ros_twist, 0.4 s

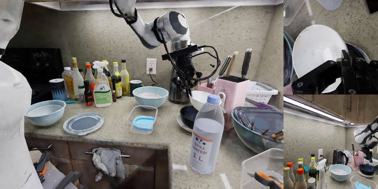R 571 -185 181, -26 -36 -90, -18 93 -32, 5. Camera -10 -354 400, 76 54 -36, 58 -81 0

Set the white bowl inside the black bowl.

twist: {linear: {x: 0.052, y: 0.030, z: -0.013}, angular: {x: 0.08, y: 0.02, z: 0.02}}
gripper: {position: 0.000}
